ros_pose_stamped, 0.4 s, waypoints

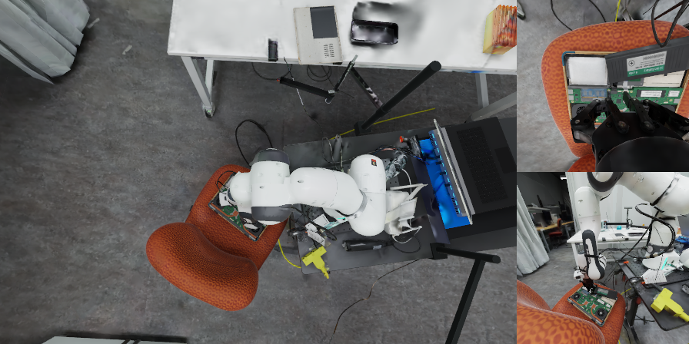R 432 -88 -198, -1 -1 -100, -72 69 0, 35. Camera 356 32 1213, -3 -18 -98, -99 14 0
pose: {position: {x: 0.4325, y: -0.0883, z: -0.1982}, orientation: {x: 0.392, y: -0.920, z: 0.001, w: 0.005}}
gripper: {position: 0.0345}

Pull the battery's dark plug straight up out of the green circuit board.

pose: {position: {x: 0.4369, y: -0.0870, z: -0.2285}, orientation: {x: 0.389, y: -0.921, z: 0.001, w: 0.004}}
gripper: {position: 0.0348}
